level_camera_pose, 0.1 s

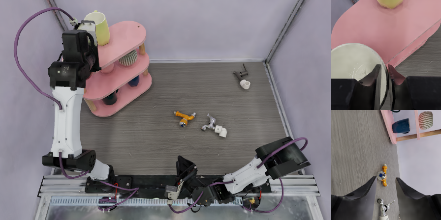R 36 857 263, -70 17 69, 11 -94 34, 31. L -280 560 553, -14 49 86, 99 15 8, 9. Camera 991, -2 86 52, 100 2 0
R509714316430517569511406534031 L430640388486549586599515508009

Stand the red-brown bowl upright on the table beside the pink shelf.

R509714316430517569511407534032 L429640379470544584595520524000
